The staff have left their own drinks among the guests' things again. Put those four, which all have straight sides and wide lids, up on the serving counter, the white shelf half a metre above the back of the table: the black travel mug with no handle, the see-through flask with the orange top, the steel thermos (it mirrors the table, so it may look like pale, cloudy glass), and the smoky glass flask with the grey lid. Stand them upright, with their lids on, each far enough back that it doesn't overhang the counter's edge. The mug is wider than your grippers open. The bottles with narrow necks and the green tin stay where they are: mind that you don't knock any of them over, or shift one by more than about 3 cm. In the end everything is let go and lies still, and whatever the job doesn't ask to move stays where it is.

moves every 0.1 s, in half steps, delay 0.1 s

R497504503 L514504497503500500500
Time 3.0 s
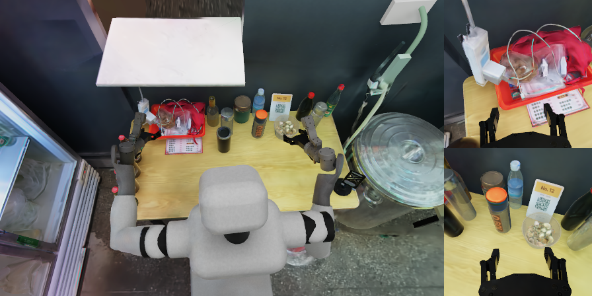C563 R581775410471557577593499536072e588768286 L415785421515562577598499482072e410759292

R493508504504500501500 L527510495507502498500
R488518508507500504500 L551520490511504497500
R485526508509500505500 L563524485514504497500
R485528508507500504500 L569526482514504497500
R481532509509500505500 L567528483513504498500
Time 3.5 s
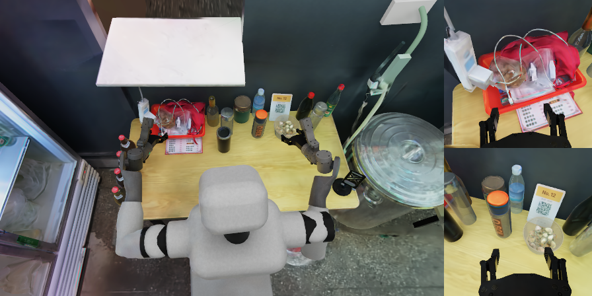C563 R578778412470551581593498536072e584769284 L427788419518553583598500479072e416763286

R478534512510500507500 L570528483514504497500
R478536509507500507500 L572528482513504495500
R479534511509500505500 L570530481513504495500
R478534512510502507500 L572526482514506497500
R478536512510502507500 L570528483513506495500
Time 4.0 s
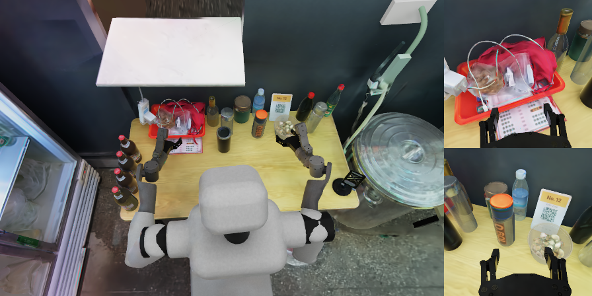C563 R574784416468542585593498536072e577771282 L442793417521543588597500476072e423768279

R476534511510500507500e498500490 L570528483513504495500
R476536511510500507500e508498491 L569532482513504495500
R481540509509498503500 L569532482513504495500
R479538511510500504500 L566532482513504495500
R478534512510500507500 L570532481513504495500
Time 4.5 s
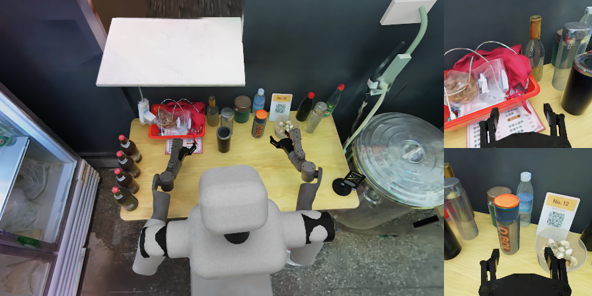C563 R569792419467531589594498535072e575771281 L459798413526529592596501472072e431770273

R475532512510500507500e506500505 L569532482511504494500
R479532513512500505500e514500508 L569532482511504494500
R478536512510498504500 L567532483513504495500
R479534513509500505500 L569532482513504495500
R481528515509502505500 L567530483513504495500
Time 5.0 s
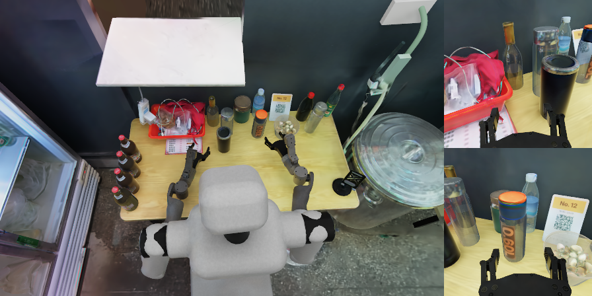C563 R563799422466519592594499535072e575771283 L476804410531515594595501469072e438772271

R481528512509500505500e511500518 L562528486511504494500
R483524512507500504500e518498516 L552522488510504495500
R488522508504498501500 L541516491508502497500
R492510506 L524512498
R496508504503500500500 L520510499501502499500e493500513
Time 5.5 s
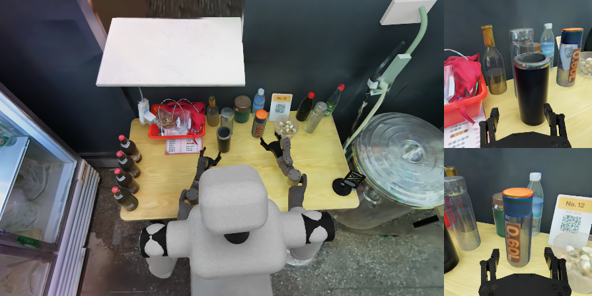C563 R559804425465512593594500535072e575771287 L489809407534505594594500466072e445773273

R496506504 L518506498504502498500e492500514
R496508502e514498505 L521506495
R494504503501500501500e517498505 L517508497503500500500
R496506502 L517504499
R497508503501500501500 L515506498504500498500
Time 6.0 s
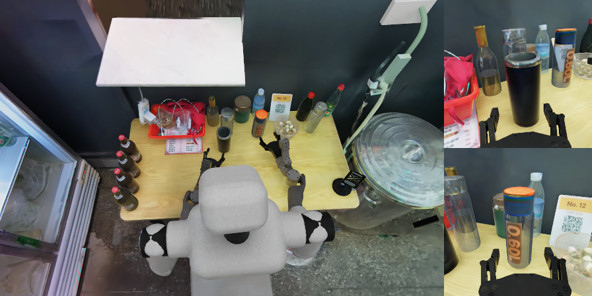C563 R558806425465510593594500535072e577771288 L494811406535503594594500465072e445774275

R500504503 L513504498e492500514
R499504501 L513506498503502500500e489500515
R496502502 L511502500
Re513498504 L504502501
Re513498504
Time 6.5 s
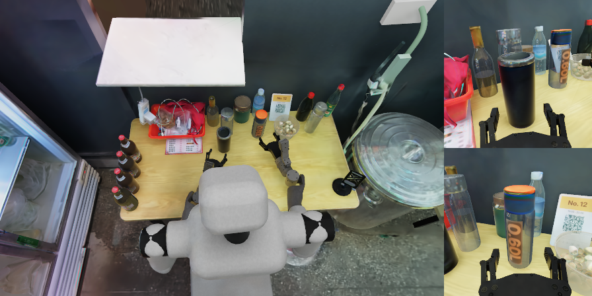C563 R558806426466509594594501534072e577771289 L496811405535500594594500465072e445774277

hold
hold
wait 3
R496500513 L505498510
R492500526 L508498518
R482496549 L514498538
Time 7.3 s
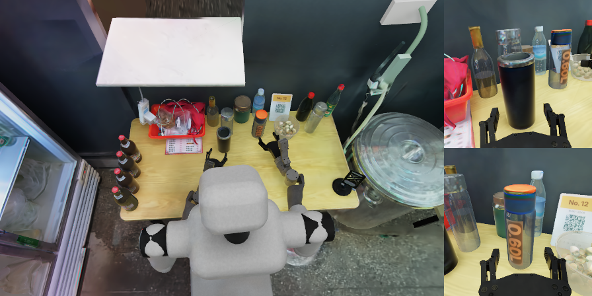C563 R558807427465510593594500535072e578771291 L497811407535500594594500465072e445774279

R475496559 L516500548
R475494553 L513496545
R482496543 L511498535e497496541
R484498537 L509502528e493496540
R489498523 L505500518
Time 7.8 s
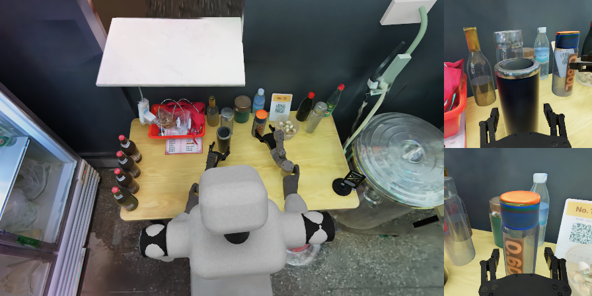C563 R554807439466510593594500535072e575770302 L500811416535500594594500465072e448774287

R488498519e506494522 L503500517
R489500520e508494524 L503502517
R489498520 L505500518
R495498514 L502500513
R495498512 L502500510e488496519
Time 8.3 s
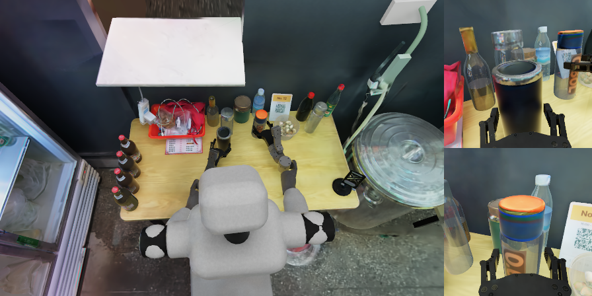C563 R551807444465509593594500535072e576769308 L501811420536500593593501464072e448773293

R493500513 L503500508e487496520
R492498514 L503500511
R492498514 L503500511
R492498512 L502500510
R495500506501500501460 L502500504499500499460
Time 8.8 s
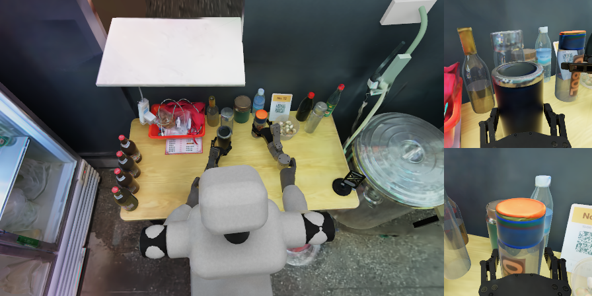C563 R551807447466510593594500535072e575768311 L502811423536500593593501464073e447773296

R496500502501500501460 L500500500499500499460
R497502500500500500460 L500500500500500500460
R497500500500500500460
R496500499500500500460
hold
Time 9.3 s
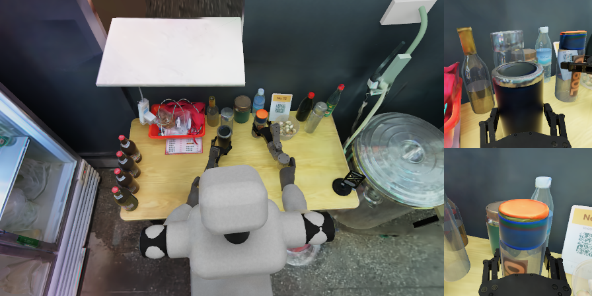C563 R550806447466509594594500535064e575768312 L502811423536500593593500464072e447773296

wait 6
R501488499 L497486497
R501476496 L497472494
R507452493 L494444489
R512436490 L491424486
R512414487 L478402480
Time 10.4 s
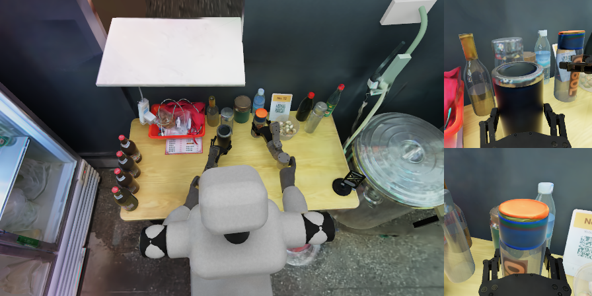C563 R549801446465510593594500535064e576769308 L502805421536501593593501464072e444773292

R509402484503498500490 L469390474
R508390486503494500490 L455384469
R507386487503490500490 L451388465e431482457
R501382490504486498490 L445390465503502497490e431478460
R498382493504484498490 L448390465
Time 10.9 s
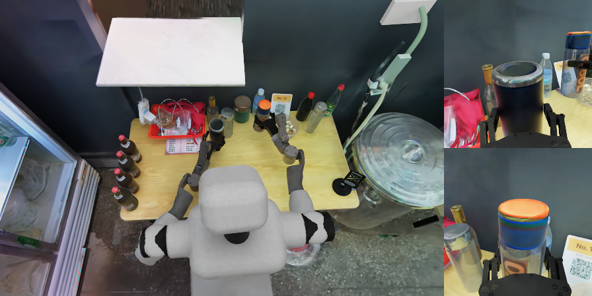C563 R550778442460510591592501540064e581769301 L492780414536501593593500464072e430770282

R497382494503482500490 L444388469
R497378497506482500490 L444386472
R499378499506482500490 L444386478504502501490
R497380497504482498490 L444384481
R497378497504482498490 L443384488
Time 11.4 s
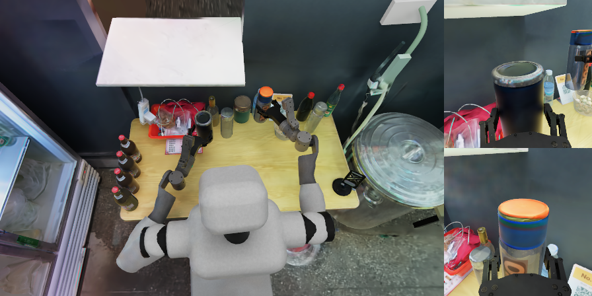C563 R547751440445510583583501555064e590765307 L478755407537501593593499463072e416764276

R496378496506482500490 L445384492
R497376497506482500490 L443382496504502501490
R497378497503482500490 L443378499
R497376497503482500490 L442378501
R497380497504482498490 L442378501
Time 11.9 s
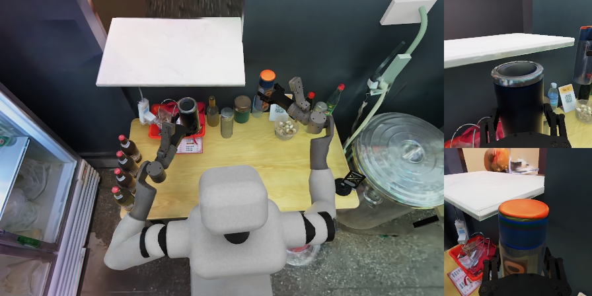C563 R545724438431510572572502569064e597756320 L464729406539502592592499461072e408758278

R497382497504482498490 L442376501
R496382496503482500490 L442376501504500501490
R497380494503482500490e509434563 L442376501
R497380494503482500490 L438378502507500501490e478468562
R497388497504486501490 L441386502507500501490e476462555
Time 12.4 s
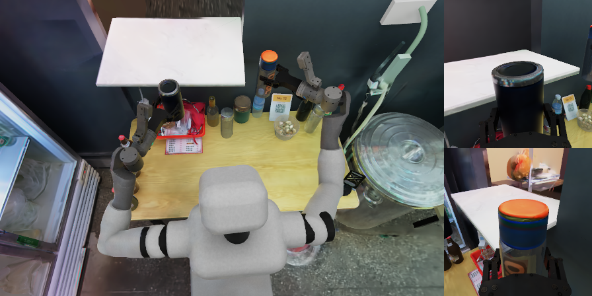C563 R542697436420510559559501581064e601742335 L451702406540502592592499460072e402752290

R500400497504486501490 L445394501
R498416496503488500490 L453410500
R501426499501490501490 L460420501
R501454499 L477452501e472458504
R504480501 L490478499e478472491
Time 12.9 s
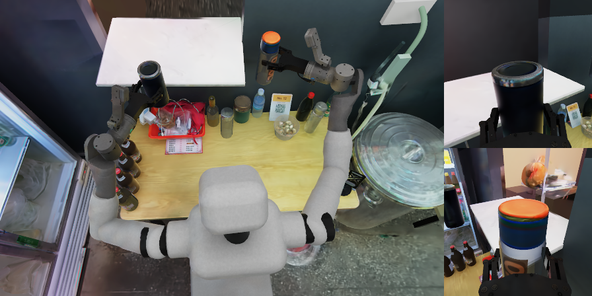C563 R541677435413509549550500587064e602727345 L440682407540500592592500460072e397743300

R504494498
R504496498e510494495
R504496498
R504498501
hold
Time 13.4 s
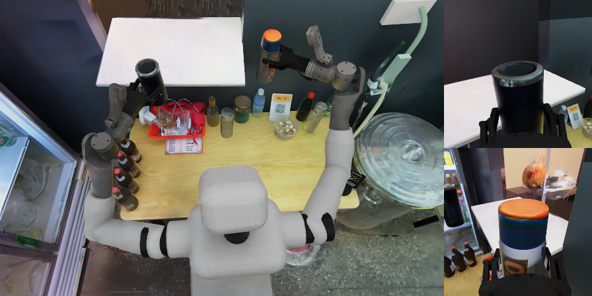C563 R541676435413509549549500587064e603726345 L440680407540500592592500460072e394740298

hold
hold
hold
hold
hold
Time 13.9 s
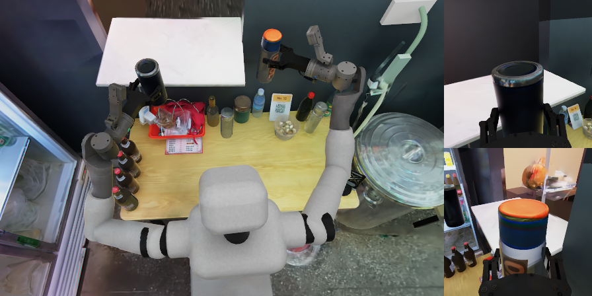C563 R541676435413508549549500587064e603726345 L439680407540500592592500460072e394740299

hold
R486500506 L502500510
R472500509 L502500518
R448502515 L505500535
R433502519 L506498546e488470519
R431502518 L507500548e489470520
R431500518 L505500551
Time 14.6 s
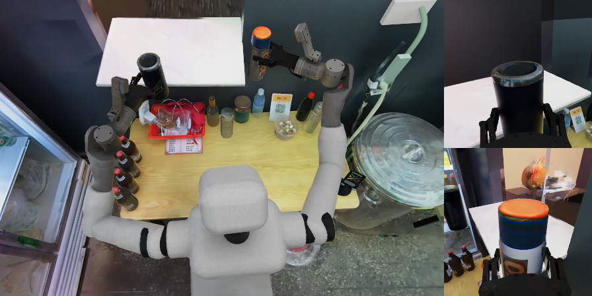C563 R532676438414508550550500587064e597725349 L440681414540500592592500460072e393737302

R430502519 L508500554
R428502518 L510498551
R428500518 L510498553
R427500520 L512496555
R428500518 L509496552
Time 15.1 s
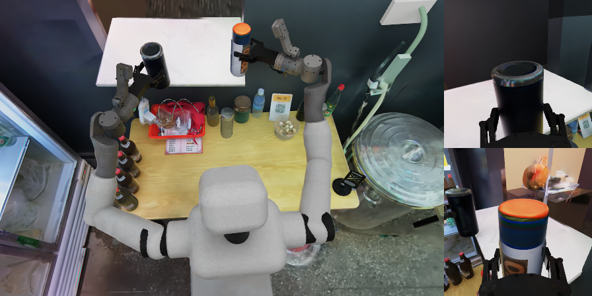C563 R513676444414508550550500587064e586724354 L441681429539500592592500461072e395733311

R428500518 L510496551
R427500520 L510498553
R430500517 L512498552
R433502517 L510500548
R438502516 L509502541
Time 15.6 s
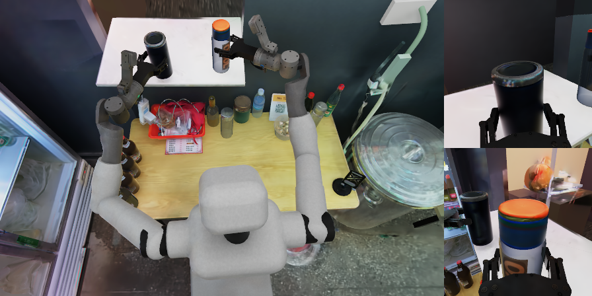C563 R498677449414508550550500587064e576721357 L442682441539500592592500461072e399731320

R444502513 L508504532
R455500510 L508504527
R470500505 L506500517
R480508504 L506504508
R485514505 L506506503
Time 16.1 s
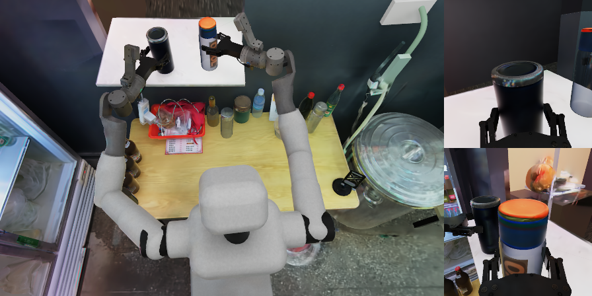C563 R488677452413508549550500587064e569719359 L443684448539500592592500461072e402729324

R485518502 L506510503
R486518500 L506512503
R489512500e506500500 L504508501
R493512499e511500500 L506508500
R501516501 L506510500
